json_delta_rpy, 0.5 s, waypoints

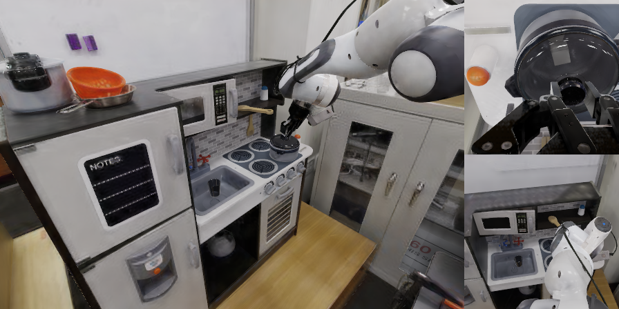R 755 -309 166, 37 1 -93, -2 100 1, 30. Camera 228 446 586, 66 -57 -49, -67 -74 -3

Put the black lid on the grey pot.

{"arm": {"position": {"x": 1.5, "y": -1.3, "z": -14.0}, "rotation": {"roll": -0.3, "pitch": 4.1, "yaw": -0.1}, "grip": 0.00}}
